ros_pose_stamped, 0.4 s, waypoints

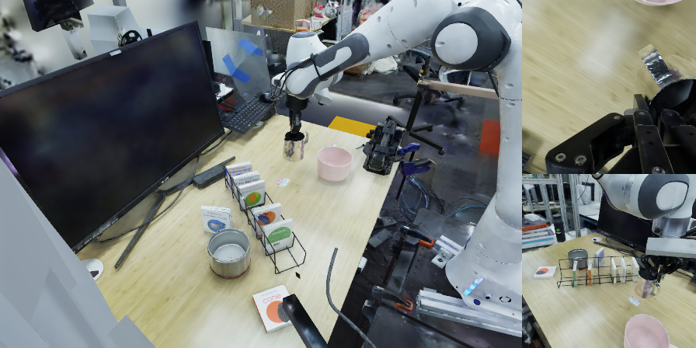R 637 -163 174, 4 -4 -100, -58 82 -6, 4. Camera 189 731 798, 42 -65 -63, -84 -55 0
pose: {position: {x: 0.6375, y: -0.1628, z: 0.1735}, orientation: {x: -0.302, y: 0.953, z: -0.026, w: 0.013}}
gripper: {position: 0.0041}

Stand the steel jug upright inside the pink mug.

pose: {position: {x: 0.5352, y: -0.2432, z: 0.1829}, orientation: {x: -0.317, y: 0.948, z: -0.022, w: 0.008}}
gripper: {position: 0.0000}
